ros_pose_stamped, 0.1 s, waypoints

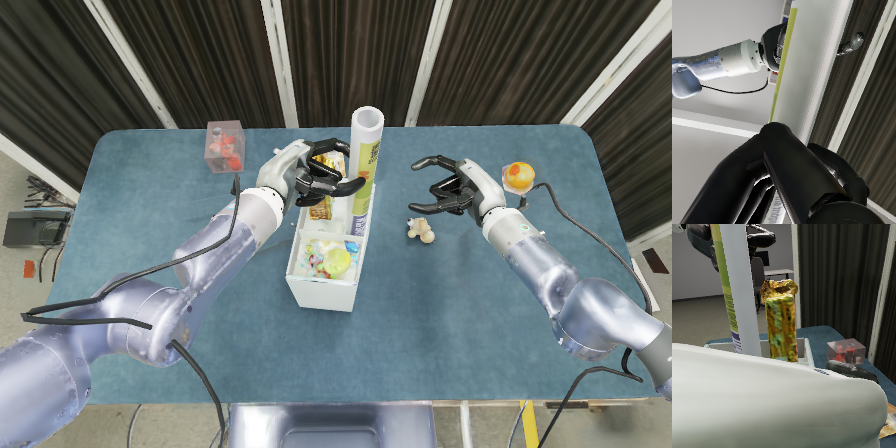R 507 -145 322, 13 98 -12, 99 -14 -8, 71, tips -27 91 121, -44 149 130, -36 79 73, -54 75 74, -70 76 61. L 470 -42 430, 9 -100 3, 97 8 -23, 36, tips 17 99 112, 39 132 133, 40 84 70, 54 79 61, 67 79 52. Camera 203 -17 854, 40 1 -91, 1 -100 0
right_pose: {position: {x: 0.5073, y: -0.1450, z: 0.3216}, orientation: {x: -0.581, y: -0.470, z: -0.483, w: 0.457}}
right_gripper: {position: 0.0708}
right_thumb: {thumb_x: -0.0268, thumb_y: 0.0910, thumb_z: 0.1213}
right_index: {index_x: -0.0445, index_y: 0.1493, index_z: 0.1304}
right_middle: {middle_x: -0.0361, middle_y: 0.0794, middle_z: 0.0731}
right_ring: {ring_x: -0.0544, ring_y: 0.0753, ring_z: 0.0742}
right_little: {little_x: -0.0697, little_y: 0.0761, little_z: 0.0612}
left_pose: {position: {x: 0.4702, y: -0.0424, z: 0.4298}, orientation: {x: 0.407, y: 0.564, z: -0.545, w: 0.469}}
left_gripper: {position: 0.0361}
left_thumb: {thumb_x: 0.0172, thumb_y: 0.0991, thumb_z: 0.1115}
left_index: {index_x: 0.0395, index_y: 0.1317, index_z: 0.1331}
left_middle: {middle_x: 0.0404, middle_y: 0.0840, middle_z: 0.0701}
left_ring: {ring_x: 0.0541, ring_y: 0.0793, ring_z: 0.0614}
left_little: {little_x: 0.0673, little_y: 0.0793, little_z: 0.0522}

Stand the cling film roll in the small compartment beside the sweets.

right_pose: {position: {x: 0.5071, y: -0.1448, z: 0.3213}, orientation: {x: -0.583, y: -0.469, z: -0.480, w: 0.458}}
right_gripper: {position: 0.0769}
right_thumb: {thumb_x: -0.0266, thumb_y: 0.0915, thumb_z: 0.1209}
right_index: {index_x: -0.0444, index_y: 0.1488, index_z: 0.1305}
left_pose: {position: {x: 0.4702, y: -0.0425, z: 0.4191}, orientation: {x: 0.399, y: 0.560, z: -0.552, w: 0.471}}
left_gripper: {position: 0.0000}
left_thumb: {thumb_x: 0.0174, thumb_y: 0.0988, thumb_z: 0.1119}
